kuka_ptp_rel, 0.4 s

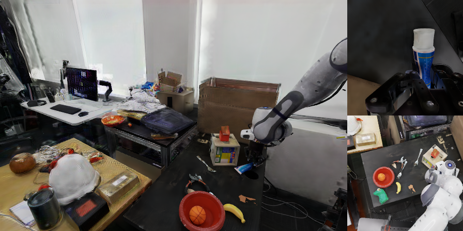R joints -38 67 10 -92 -20 157 -87, 552 -278 24, -1 1 -100, -94 34 1, 25. Camera 249 563 653, 70 -60 -38, -65 -76 0

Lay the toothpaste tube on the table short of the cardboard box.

PTP_REL {A1 -0.03, A2 0.02, A3 0.02, A4 0.04, A5 0.01, A6 -0.01, A7 -0.05}
GRIP(25.5)
